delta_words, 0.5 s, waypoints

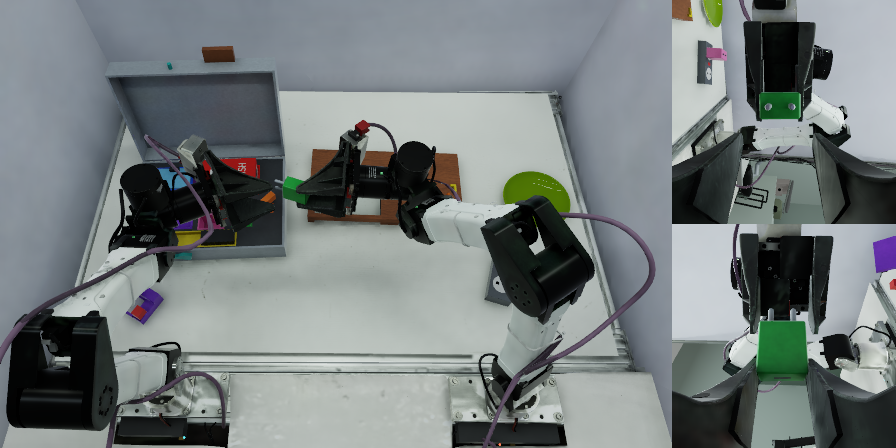R -51 699 451, -100 -6 6, -6 100 -5, 36. L -120 696 445, 89 6 44, 4 -100 6, 56. Camera 976, 0 87 49, 100 0 0

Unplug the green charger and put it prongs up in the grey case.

R down 1 tipaway 0 close 12 L right 35 away 18 tipaway 1 cw 1
